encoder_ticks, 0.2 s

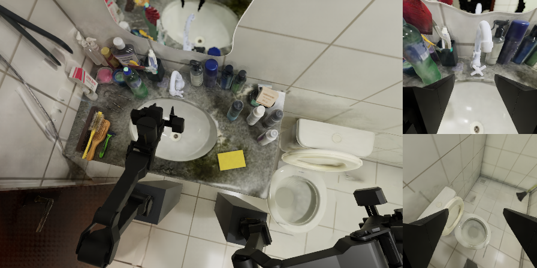R joints -63 68 74 -47 0 -1, 158 -513 280, 35 -67 -66, -88 -47 1, 86. L joints -3 69 31 10 -4 -3, 368 203 141, 89 2 -46, 3 -100 1, 63. Camera 148 9 927, 19 4 -98, 22 -98 0
1336,2825,2892,1516,2048,2041,86,2011,2829,2402,2162,2000,2015,63

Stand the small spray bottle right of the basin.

1336,2825,2892,1516,2048,2041,86,2128,2820,2443,2061,1990,2003,63
